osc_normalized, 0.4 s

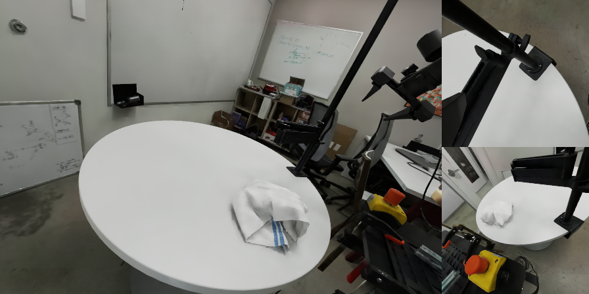R 421 144 375, 59 18 -79, -26 -88 -40, 86. Camera -250 537 371, 91 7 -42, 20 -94 27

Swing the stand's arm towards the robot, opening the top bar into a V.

[0.026, 0.561, -0.248, 0.234, 0.300, -0.232, -1.00]
